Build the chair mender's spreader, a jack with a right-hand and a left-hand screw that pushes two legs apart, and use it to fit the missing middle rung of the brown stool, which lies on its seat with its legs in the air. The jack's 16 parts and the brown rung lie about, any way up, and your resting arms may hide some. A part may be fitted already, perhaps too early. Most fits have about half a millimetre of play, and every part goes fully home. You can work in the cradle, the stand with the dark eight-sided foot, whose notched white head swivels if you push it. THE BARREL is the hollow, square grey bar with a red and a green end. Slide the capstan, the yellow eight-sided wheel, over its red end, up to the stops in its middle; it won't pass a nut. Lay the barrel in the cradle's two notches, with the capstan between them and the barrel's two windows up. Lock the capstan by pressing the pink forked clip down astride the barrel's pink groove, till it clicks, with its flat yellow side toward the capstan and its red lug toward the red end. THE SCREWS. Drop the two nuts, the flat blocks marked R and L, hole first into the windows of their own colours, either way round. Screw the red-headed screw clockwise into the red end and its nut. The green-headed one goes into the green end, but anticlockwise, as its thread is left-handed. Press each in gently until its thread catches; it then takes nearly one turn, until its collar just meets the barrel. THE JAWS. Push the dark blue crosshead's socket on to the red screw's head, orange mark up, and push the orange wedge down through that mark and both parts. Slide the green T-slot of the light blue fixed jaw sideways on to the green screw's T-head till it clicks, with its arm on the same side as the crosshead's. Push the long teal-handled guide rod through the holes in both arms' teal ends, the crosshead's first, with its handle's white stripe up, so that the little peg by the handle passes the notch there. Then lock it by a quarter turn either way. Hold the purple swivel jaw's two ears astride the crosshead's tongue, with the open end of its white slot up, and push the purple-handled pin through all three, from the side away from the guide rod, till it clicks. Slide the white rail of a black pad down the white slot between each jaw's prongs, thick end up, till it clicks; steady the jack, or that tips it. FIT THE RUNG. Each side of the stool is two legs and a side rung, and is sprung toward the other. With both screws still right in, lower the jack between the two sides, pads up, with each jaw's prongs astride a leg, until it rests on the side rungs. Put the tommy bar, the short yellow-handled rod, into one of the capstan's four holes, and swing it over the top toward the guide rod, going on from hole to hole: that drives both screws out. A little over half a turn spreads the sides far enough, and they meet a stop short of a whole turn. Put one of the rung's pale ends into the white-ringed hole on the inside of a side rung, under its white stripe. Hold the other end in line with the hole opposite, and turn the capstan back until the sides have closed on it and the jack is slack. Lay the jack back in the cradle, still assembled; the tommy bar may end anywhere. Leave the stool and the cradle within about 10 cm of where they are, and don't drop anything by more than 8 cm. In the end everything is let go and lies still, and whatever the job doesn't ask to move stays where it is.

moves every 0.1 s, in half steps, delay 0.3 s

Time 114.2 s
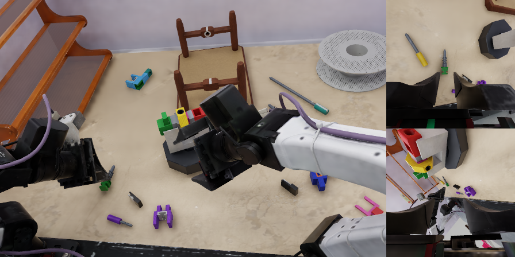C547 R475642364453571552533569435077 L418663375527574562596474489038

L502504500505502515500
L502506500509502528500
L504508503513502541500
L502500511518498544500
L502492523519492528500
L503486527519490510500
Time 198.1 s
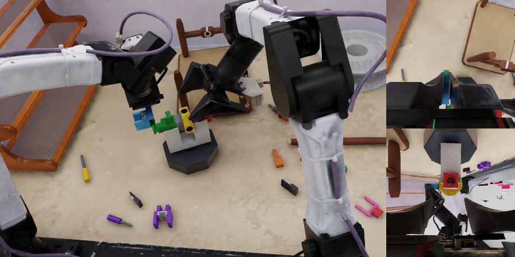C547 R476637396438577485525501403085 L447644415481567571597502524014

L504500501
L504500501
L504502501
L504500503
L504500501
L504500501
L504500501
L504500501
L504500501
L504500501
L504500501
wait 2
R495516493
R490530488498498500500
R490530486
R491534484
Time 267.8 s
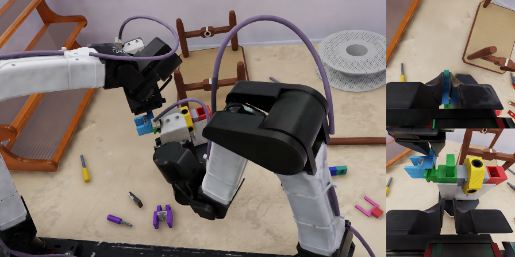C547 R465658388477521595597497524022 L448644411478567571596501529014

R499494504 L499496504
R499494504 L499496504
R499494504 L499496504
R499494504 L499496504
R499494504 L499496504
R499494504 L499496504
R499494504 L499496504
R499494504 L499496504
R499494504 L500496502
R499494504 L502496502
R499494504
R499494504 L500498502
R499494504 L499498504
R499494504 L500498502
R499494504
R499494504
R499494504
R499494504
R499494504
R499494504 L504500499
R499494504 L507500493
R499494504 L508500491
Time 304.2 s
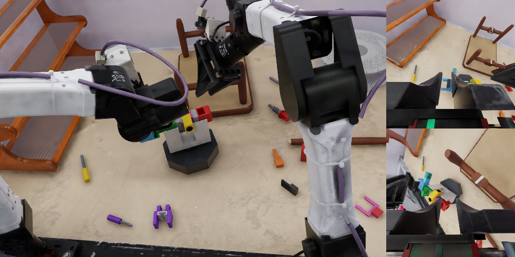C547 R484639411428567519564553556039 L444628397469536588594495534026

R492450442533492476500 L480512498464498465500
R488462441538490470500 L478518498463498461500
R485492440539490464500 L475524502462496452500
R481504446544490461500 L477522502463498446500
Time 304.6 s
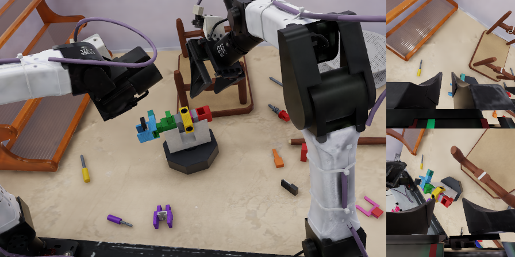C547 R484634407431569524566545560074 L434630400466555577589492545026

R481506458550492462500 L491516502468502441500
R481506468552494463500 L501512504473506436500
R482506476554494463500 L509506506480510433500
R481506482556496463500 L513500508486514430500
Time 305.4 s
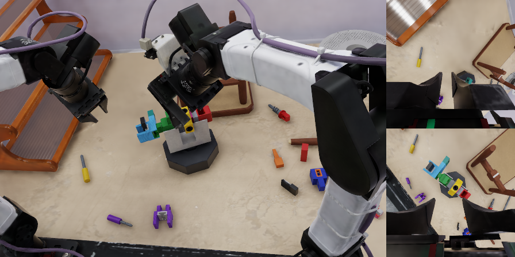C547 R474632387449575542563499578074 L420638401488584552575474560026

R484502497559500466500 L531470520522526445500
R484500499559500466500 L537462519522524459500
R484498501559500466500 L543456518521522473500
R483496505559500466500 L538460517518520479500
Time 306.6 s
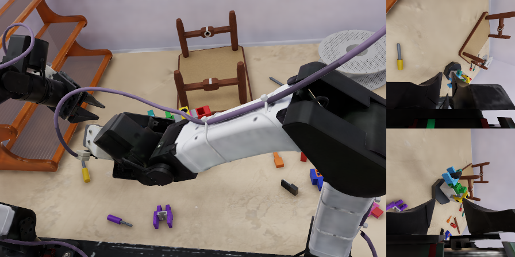C547 R458639376469551580529425559074 L421637404528578556564442550026

R485496518555500467500 L498506500
R489492518552500471500 L498506500
R495486515543500477500 L498506500
R499484514538502483500 L498506500
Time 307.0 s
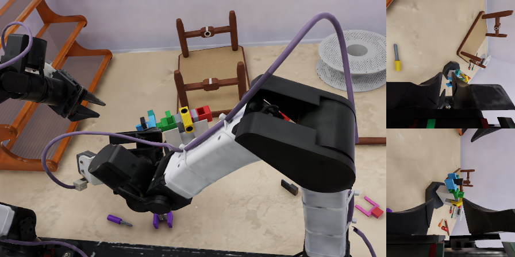C547 R454643377472536589512409541074 L422636404529577557564440549026

R501482514533502486500 L496506499
R503488515531502485500 L496506499
R507498516530502481500 L496504499
R512498512523504486500
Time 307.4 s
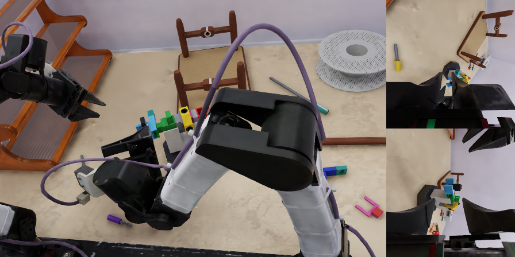C547 R451643379472522593500403523074 L422636404529577556564441549026

R515498507516506491500
R519494506509508496500
R522498504507508497500
R522504504503508496500
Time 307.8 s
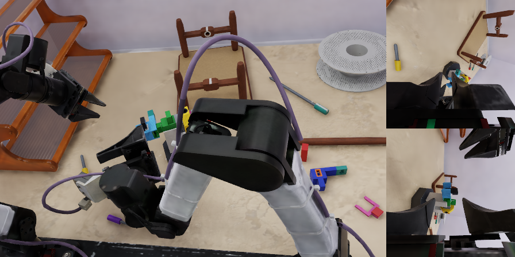C547 R448642381470513594493401512074 L422636404529578556564441549026

R522506504503508496500
R520510504501508496500
R514508503500506498500
R506508501
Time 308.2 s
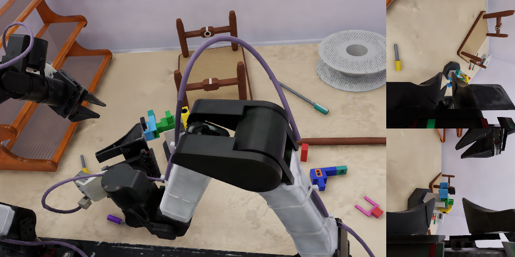C547 R449641381471511595493401509074 L422636404529578556564441549026

R502506500
hold
hold
hold
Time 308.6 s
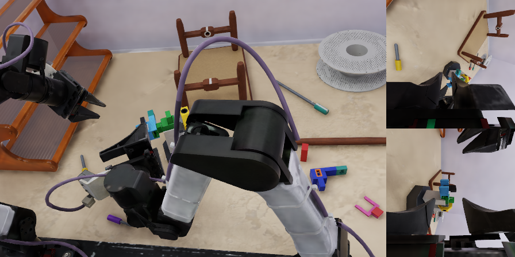C547 R451641381474510596492401509074 L422636404529578556564441549026

R499500516500504500500
R499496530500510498500
R497496528500510500500
R490490531500508500500
R487490526
R485494528
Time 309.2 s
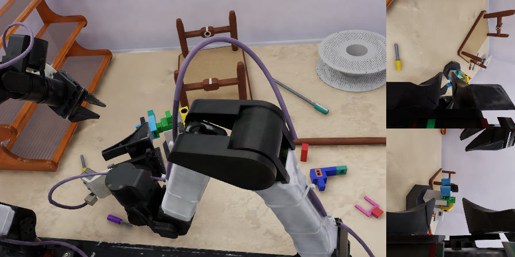C547 R452643383477511597492401509074 L422636404529578556564441549026

R486496522
R483498517
R479496516
R476496520
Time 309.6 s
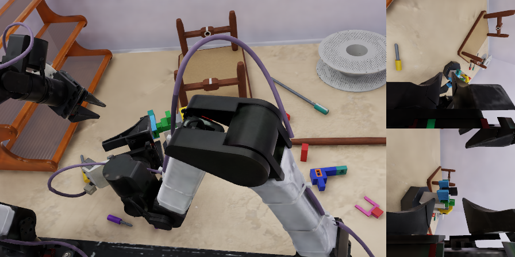C547 R452642388481510598493401509074 L421636404529578556564441549026

R474496522
R474496522
R475496516
R478494510500494500500
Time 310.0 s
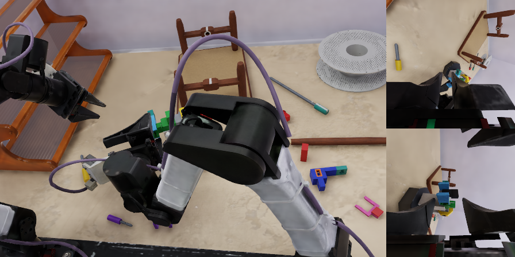C547 R452642390482510598493401509074 L421636404529578556564441549026

R479494504
R479492502
R479492502
R479490502
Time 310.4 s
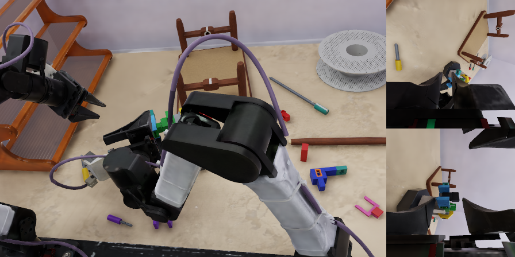C547 R452643392482510598492401509074 L421636404529578556564441549026

R481492503
R488498500
R494502499
R496504497
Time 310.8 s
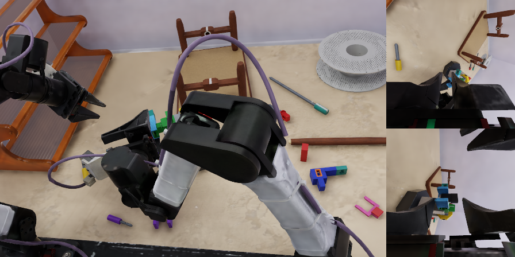C547 R451642392482510598493401509074 L421636404529578556564441549026

hold
hold
hold
hold
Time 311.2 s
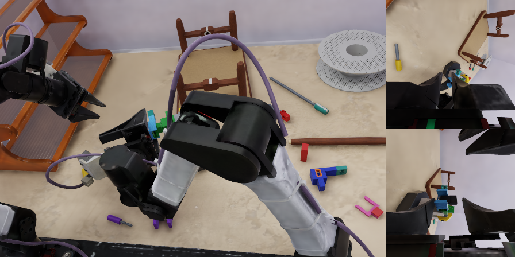C547 R450642393480510597492401509074 L421637404529578556564441550026

hold
R502498500500500500460
R502498500500500500460
R500498500500500500460
R500496500500500502477
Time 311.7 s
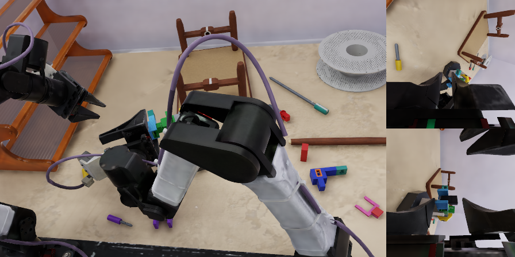C547 R450642393480511597492401509069 L421637404529578556564441550026

R500496500502500502477
R502496500502500502477
R500494500
R500496500
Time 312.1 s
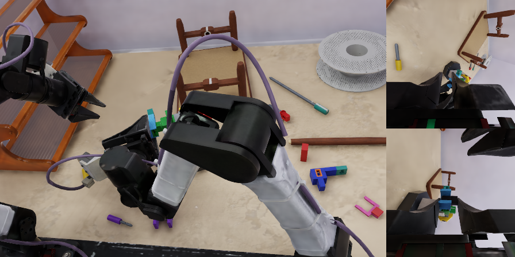C547 R449643392480511597491401510044 L421637404528578556564441550026

R500496500
R500496500
R502496500
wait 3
R500500500500500500518
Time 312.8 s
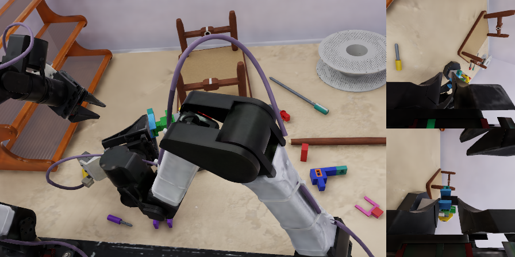C547 R449642393480511597492401509044 L421637404528578556564441550026

R502502500498500498518
R500502498498500498516
hold
hold
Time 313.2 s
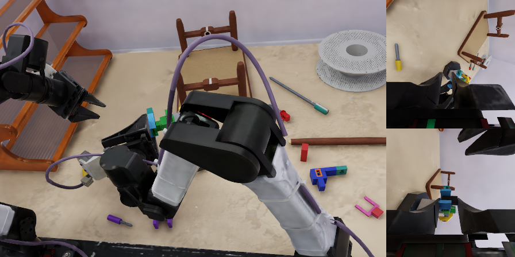C547 R449642393480510597493401509052 L421637404528578556564441550026

hold
R502502500
hold
hold
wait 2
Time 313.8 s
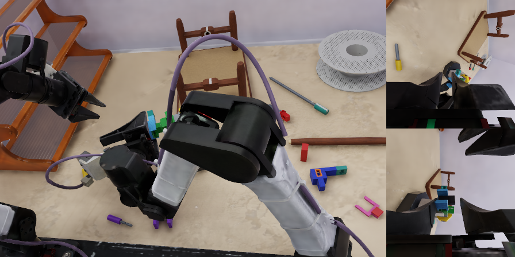C547 R449642393480510597492401509061 L421637404528578556564441550026

hold
R500496500
R502496500
R500494500
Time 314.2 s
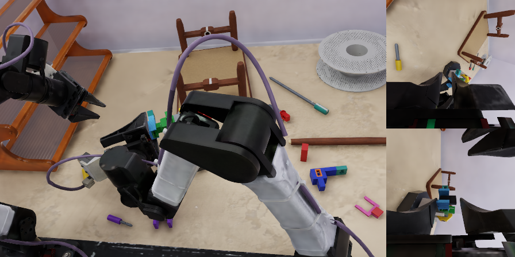C547 R449643392480511597490401510061 L421637404528578556564441550026

R501494482
R505492462
R510490447
R512488437
R505466438497498514500 L502494498501512504540
R501448441492494523500 L503488496504524509540
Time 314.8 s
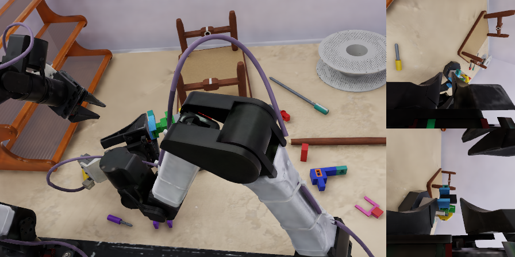C547 R450643390479512597491401510061 L421637404528578556564441550026

R497440449489492524500 L503484496504530511540
R510438469484496534500 L509474494508542514521
R522452490477500534500 L519462495512552514516
R536470515471506535480 L530458493514560515507
